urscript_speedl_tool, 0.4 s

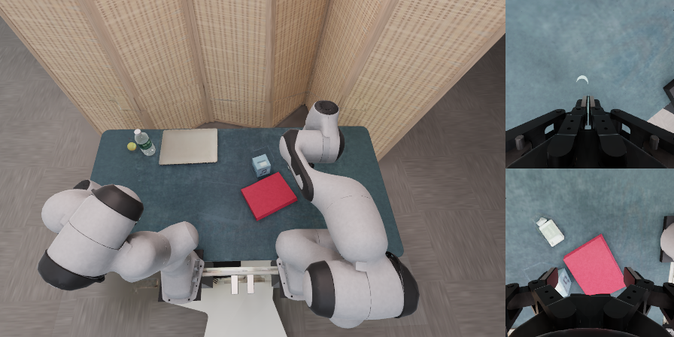R 219 908 495, -1 100 -2, -1 -2 -100, 85. L -508 1132 314, 15 99 -8, 79 -17 -59, 2. Camera 1213, 2 89 46, 100 -2 0

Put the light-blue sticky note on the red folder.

speedl(in_tool([0.000, 0.000, 0.000, 0.00, 0.00, 0.00]), a=5) # right
rq_move(0) # right
speedl(in_tool([0.002, 0.001, 0.000, 0.00, 0.00, 0.00]), a=5) # left
rq_move(255) # left
